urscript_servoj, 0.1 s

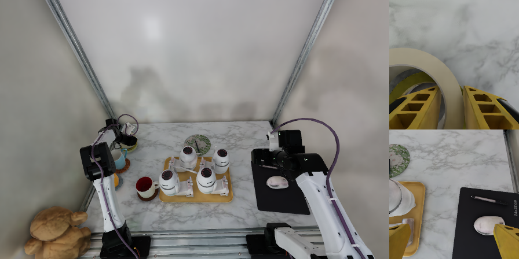R joints 2 59 67 -56 0 -1, 281 -302 257, 65 1 -76, 1 -100 0, 89. L joints 18 140 115 -38 24 38, 565 410 43, 51 -28 -81, -44 -90 3, 22. Camera -116 -2 841, 69 1 -72, -1 -100 -2
servoj([0.0276, 1.0363, 1.1634, -0.9841, -0.0006, -0.0106]) # right
rq_move(12) # right
servoj([0.3220, 2.4372, 2.0008, -0.6660, 0.4250, 0.6590]) # left
rq_move(195) # left

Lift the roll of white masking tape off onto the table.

rq_move(15) # right
rq_move(255) # left
